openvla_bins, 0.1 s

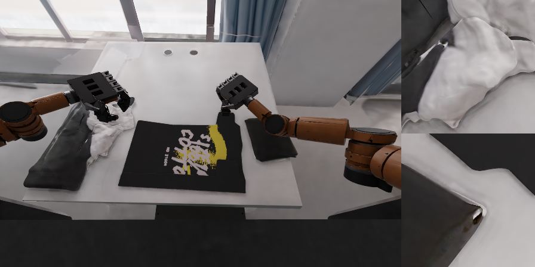R 132 -148 896, 5 46 89, -7 89 -46, 46, tips -96 -75 148, -100 -121 152, -78 -140 149, -37 -90 42, -18 -109 36. L -359 -96 760, -7 59 80, 18 -78 59, 46, tips -95 75 148, -99 121 153, -77 140 149, -37 91 42, -18 109 36. Base. Head 0 58. Camera 794, 0 -53 -85

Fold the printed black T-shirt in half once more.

128 128 128 128 128 128 77 128 128 128 128 128 128 128 128 128 128 128 128 128 128 128 128 128 128 128 128 128 77 128 128 128 128 128 128 128 128 128 128 128 128 128 128 128 132 126 128 128 128
